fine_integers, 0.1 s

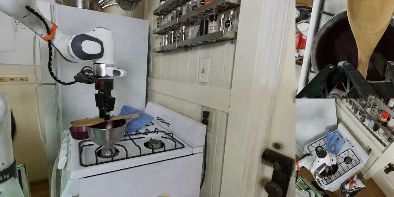R 362 -12 145, -1 1 -100, -1 100 1, 42. Camera 62 -640 340, 64 75 -16, 76 -65 4
36174,-1169,14466,100,-31346,-98,4237

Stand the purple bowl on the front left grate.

35786,879,19047,26,-31205,-64,4232
